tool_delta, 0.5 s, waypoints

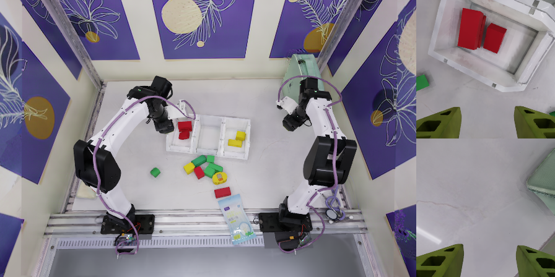R 353 810 550, 4 96 29, 74 -23 64, 41. L -171 770 520, 11 96 27, 29 23 -93, 41. Camera 946, -1 86 50, 100 1 0

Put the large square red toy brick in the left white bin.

R500500500500500500499 L504523494501498512540
